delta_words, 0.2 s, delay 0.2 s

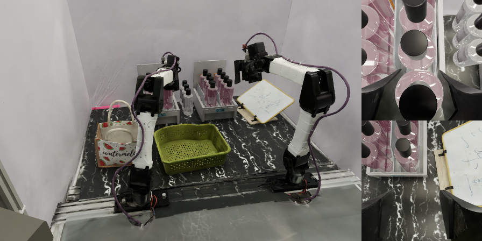R 307 501 1152, -14 51 85, 99 0 16, 70. L -72 580 1217, -18 53 83, 98 2 20, 50. Camera 776, 0 54 84, 100 0 0

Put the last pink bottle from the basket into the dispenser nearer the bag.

R right 2 up 2 away 3 tipaway 1 cw 1 open 1 L up 12 away 8 tipaway 3 close 41
